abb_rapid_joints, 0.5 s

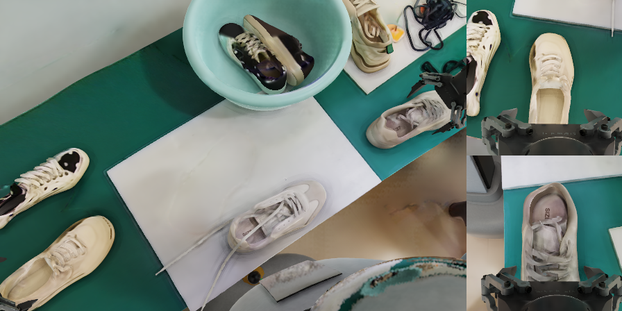R joints -118 -11 49 79 26 25 -56, 321 -489 25, -4 37 -93, 100 8 -1, 102. L joints 68 31 8 -108 -52 -2 38, 293 439 105, 12 -28 -95, -93 -37 -1, 102. Camera 126 66 952, 28 -11 -95, -37 -93 0
T_ROB_R: MoveAbsJ [-118.4,-10.5,48.7,79.2,26.2,24.9,-55.7], vmax, fine, tool0;
T_ROB_R: g_MoveTo 102.2;
T_ROB_L: MoveAbsJ [67.7,31.0,7.8,-107.6,-52.0,-2.3,37.6], vmax, fine, tool0;
T_ROB_L: g_MoveTo 102.4;

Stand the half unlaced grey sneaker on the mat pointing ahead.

T_ROB_R: MoveAbsJ [-118.0,-10.3,48.4,79.3,26.6,25.9,-55.3], vmax, fine, tool0;
T_ROB_R: g_MoveTo 103.2;
T_ROB_L: g_MoveTo 103.2;
